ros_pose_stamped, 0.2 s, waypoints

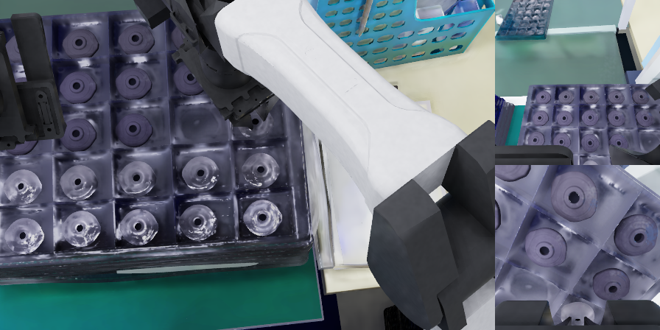R 347 -17 188, 11 -2 -99, 49 -87 7, 13. L 337 211 334, 77 1 -64, -1 -100 -3, 72. Camera 97 19 848, 29 -3 -96, -11 -99 0
right_pose: {position: {x: 0.3472, y: -0.0167, z: 0.1876}, orientation: {x: 0.966, y: 0.252, z: 0.050, w: 0.024}}
right_gripper: {position: 0.0129}
left_pose: {position: {x: 0.3374, y: 0.2110, z: 0.3338}, orientation: {x: -0.906, y: 0.009, z: -0.423, w: 0.010}}
left_gripper: {position: 0.0725}

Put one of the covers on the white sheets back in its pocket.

right_pose: {position: {x: 0.3489, y: -0.0156, z: 0.1876}, orientation: {x: 0.966, y: 0.253, z: 0.053, w: 0.018}}
right_gripper: {position: 0.0000}
